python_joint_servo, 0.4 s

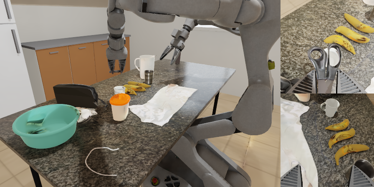R joints -52 -76 -10 -124 29 -43 64, 485 -188 200, 27 54 -80, 96 -23 17, 90. L joints -29 76 95 -111 -79 61 -18, 567 231 213, 37 -37 -85, -69 -73 1, 38. Camera -111 962 505, 53 -75 -40, -81 -58 0
right.servo_j([-0.912, -1.322, -0.171, -2.159, 0.501, -0.752, 1.111])
right.gripper.move(0.090)
left.servo_j([-0.508, 1.331, 1.651, -1.940, -1.386, 1.063, -0.307])
left.gripper.move(0.038)

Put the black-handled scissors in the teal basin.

right.servo_j([-0.911, -1.318, -0.169, -2.159, 0.494, -0.756, 1.115])
right.gripper.move(0.091)
left.servo_j([-0.440, 1.379, 1.539, -1.754, -1.636, 1.186, -0.004])
left.gripper.move(0.027)
